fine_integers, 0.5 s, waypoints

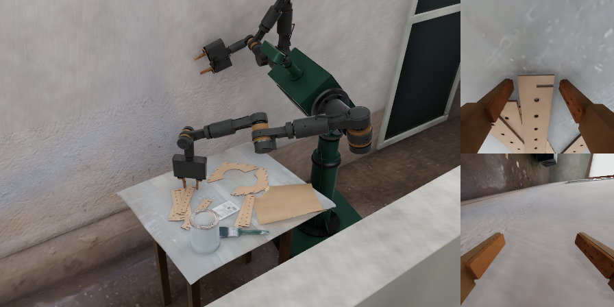R 377 -397 367, 94 0 -35, 35 0 94, 72. L 563 52 12, 1 -1 -100, -88 48 -1, 47. Camera 914 1539 1224, -28 -78 -56, -94 34 0
37702,-39740,36728,14686,14659,10268,7192,56298,5195,1228,15960,-27051,186,4744

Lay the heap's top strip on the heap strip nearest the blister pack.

37701,-39736,36727,14679,14663,10258,7191,56140,5280,1225,15896,-27101,168,3907
